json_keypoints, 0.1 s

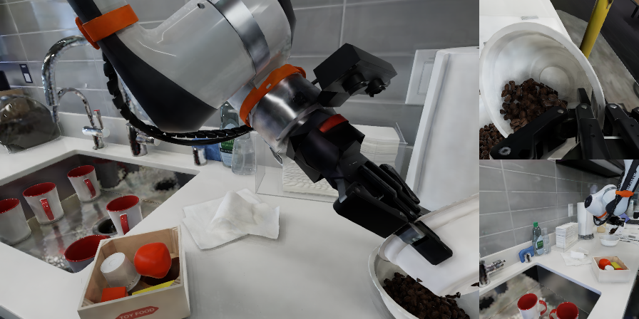R 312 -405 173, -31 -82 -48, -95 25 19, 8. Camera 63 -337 358, 80 43 -42, 45 -89 -5
{"arm": {"points": [349.3, -306.3, 230.3, 325.2, -408.1, 169.9, 298.8, -401.1, 175.2]}}

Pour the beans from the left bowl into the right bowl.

{"arm": {"points": [358.3, -307.3, 218.6, 337.1, -416.1, 170.8, 311.2, -410.8, 177.9]}}
